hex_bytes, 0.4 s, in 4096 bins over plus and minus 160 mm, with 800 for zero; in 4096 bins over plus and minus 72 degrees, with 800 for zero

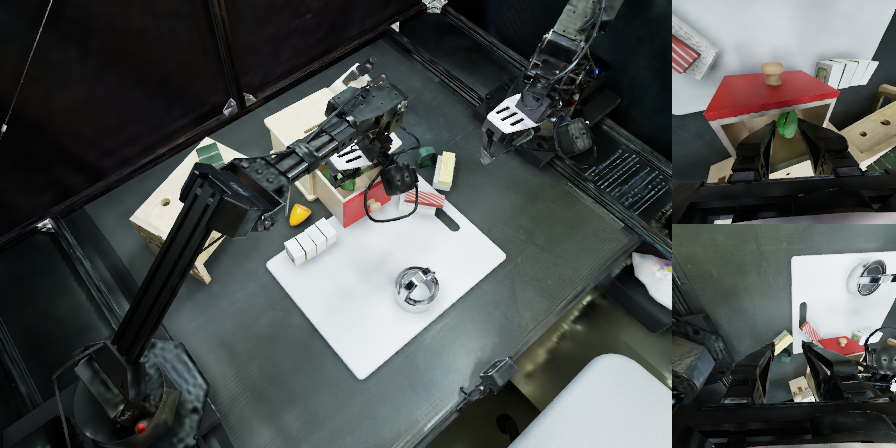R 283 688 550, -17 98 -13, -79 -21 -57, 39. L 17 769 553, -30 95 -6, -76 -28 -59, 30. Camera 833, 0 86 51, 100 0 0

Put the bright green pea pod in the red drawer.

80080080080080080056C8008058057F88067FFB9D
